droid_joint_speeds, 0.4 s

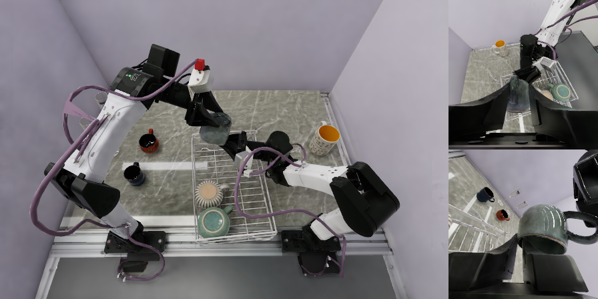R joints 34 86 35 59 -50 -56, 271 16 250, 8 99 7, 47 -10 88, 9. L joints -26 96 111 -62 65 47, 271 16 381, -15 -94 -31, -98 17 -6, 43. Camera -119 10 854, 51 -2 -86, -1 -100 1

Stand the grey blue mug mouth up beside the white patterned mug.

[-0.22, 0.29, 0.72, -0.98, 0.27, 0.05, 1.00, 0.01, 0.18, 0.84, -0.70, -0.16, 0.12, 0.50]
